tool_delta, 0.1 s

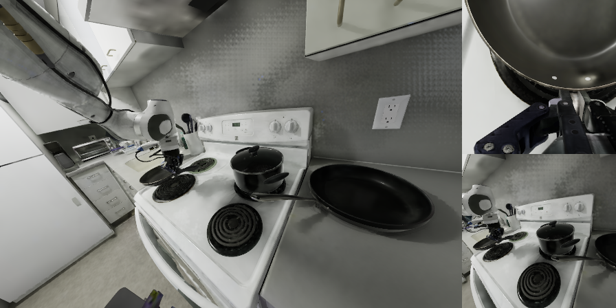R -345 301 550, -21 97 7, 33 0 95, 11. Camera 401, -9 41 91, 98 21 0

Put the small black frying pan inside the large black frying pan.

R500499499500500500489
